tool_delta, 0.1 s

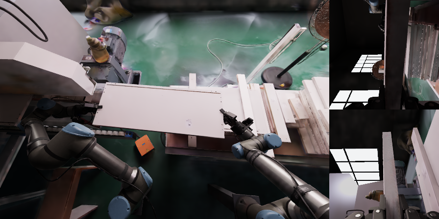R 345 787 320, -59 0 81, 1 100 0, 19. L -473 785 360, 100 0 10, 0 100 0, 19. Camera 1150, -4 92 40, 100 4 0

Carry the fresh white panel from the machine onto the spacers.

R500500500500500500481 L501497502500500500481
